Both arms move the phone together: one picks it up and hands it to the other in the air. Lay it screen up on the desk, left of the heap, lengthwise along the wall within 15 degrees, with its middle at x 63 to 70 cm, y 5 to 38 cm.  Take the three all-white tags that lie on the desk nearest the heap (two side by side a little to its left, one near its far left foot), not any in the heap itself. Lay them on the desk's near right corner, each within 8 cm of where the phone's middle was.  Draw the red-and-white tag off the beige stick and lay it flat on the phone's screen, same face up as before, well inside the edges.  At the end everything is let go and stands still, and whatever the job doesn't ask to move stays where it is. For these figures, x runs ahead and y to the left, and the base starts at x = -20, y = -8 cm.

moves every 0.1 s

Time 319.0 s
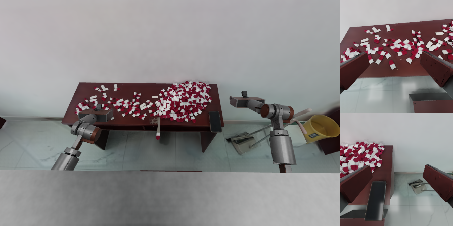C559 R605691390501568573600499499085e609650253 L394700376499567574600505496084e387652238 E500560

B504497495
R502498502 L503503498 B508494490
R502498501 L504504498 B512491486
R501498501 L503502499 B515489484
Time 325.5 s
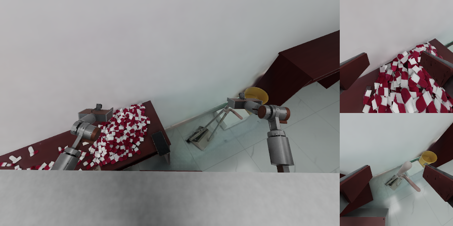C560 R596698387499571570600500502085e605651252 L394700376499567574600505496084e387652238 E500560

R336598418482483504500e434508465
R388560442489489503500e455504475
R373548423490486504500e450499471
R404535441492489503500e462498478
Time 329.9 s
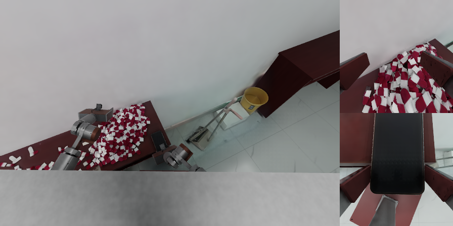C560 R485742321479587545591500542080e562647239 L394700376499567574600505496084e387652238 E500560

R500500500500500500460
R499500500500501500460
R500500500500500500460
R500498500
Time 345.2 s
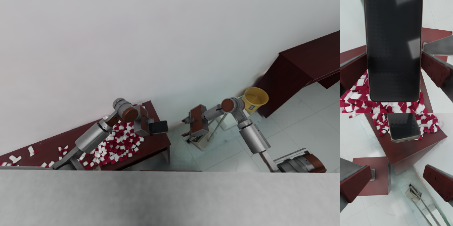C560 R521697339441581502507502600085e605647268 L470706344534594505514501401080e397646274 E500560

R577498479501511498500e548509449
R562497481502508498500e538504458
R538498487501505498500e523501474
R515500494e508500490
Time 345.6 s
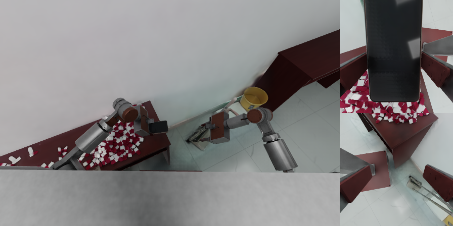C560 R543696332444582510518501598085e619649252 L470706344534594505514501401080e397646274 E500560

R503500499
hold
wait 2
L487505498499499500490e492501496
L452516493496496499490e470503485
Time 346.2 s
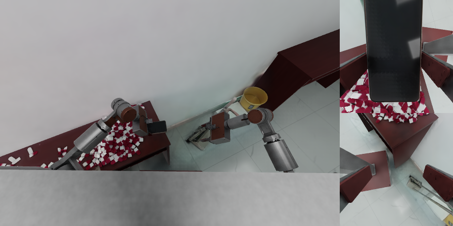C560 R543696332444582509518501598085e619649252 L465708344534594505516499401080e392646272 E500560

L410525488494492498490e444503471
L377523485496489499490e425498459
L360510483499489500490e417488452
L359493485502491501490e419478453
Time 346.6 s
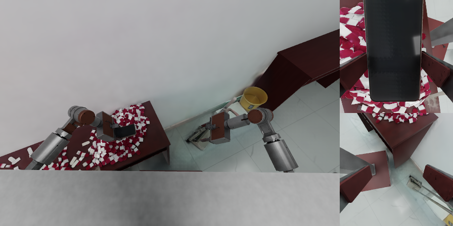C560 R543696332444582509517501598085e619649252 L419715339536593505528495404080e366645258 E500560

L374478488505493503490e429471459
L404472492506496504490e445471469
L443480496504498503490e467480483
L479492499e488492494
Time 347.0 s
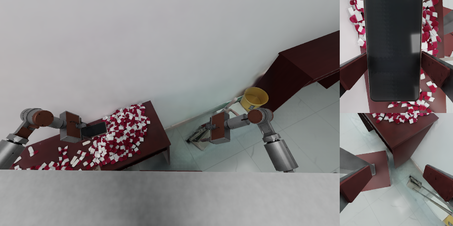C560 R543696332444582509517501598085e619649252 L377705337531594515535504406080e343634245 E500560

L496498500
hold
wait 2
L497504500e499499500
L486514502e497498501
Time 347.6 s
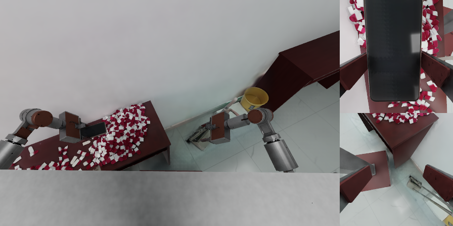C560 R543696332444582509518501598085e619649252 L376706337531594515534504406080e342634245 E500560

L472526503e495496503
L459534502e493494503
L448538501501499500490e492493503
L442538498502497501490e491492503
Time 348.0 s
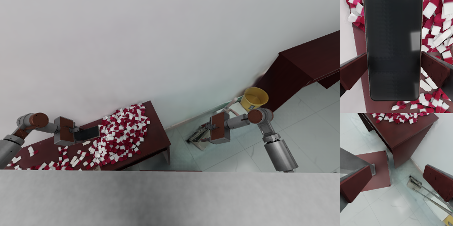C560 R543696332444582509517501598085e619649252 L360720338531594515534504406080e340632246 E500560

L440535495503496502490e492493502
L443529492503496503490e493493502
L454521492502496503490e494494502
L472512494501498502490e497497502
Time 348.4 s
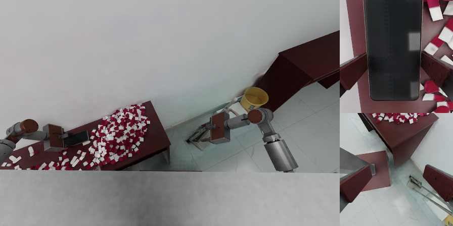C560 R543696332444582509517501598085e619649252 L335733334526594521539510408080e336629247 E500560

L489504498e499499501
L498500500
hold
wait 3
L499500502
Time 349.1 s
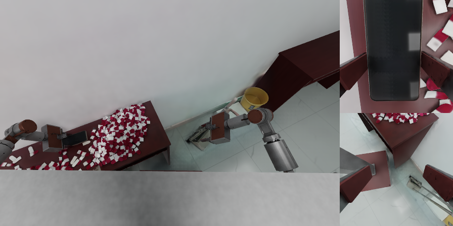C560 R543696332444582509517501598085e619649252 L333734334526594521539510408080e336629247 E500560

L499501502
L498502505
L496503507
L495504510
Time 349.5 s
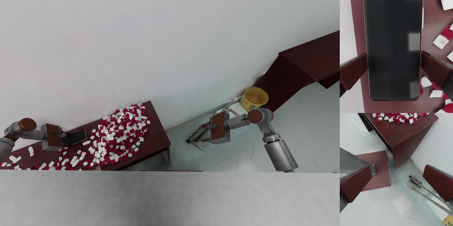C560 R543696332444582509517501598085e619649252 L331735337525594522539510409080e336628251 E500560

L495505511
L495504512
L495504512
L495505510
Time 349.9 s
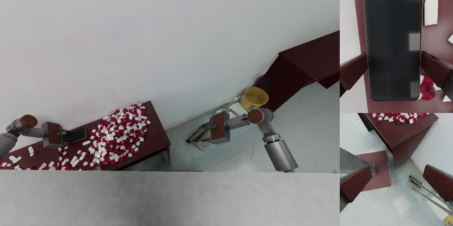C560 R543696332444582509518501598085e619649252 L328737341525594522539510409080e338628258 E500560

L496506509
L498506506
L499506504
L500505502
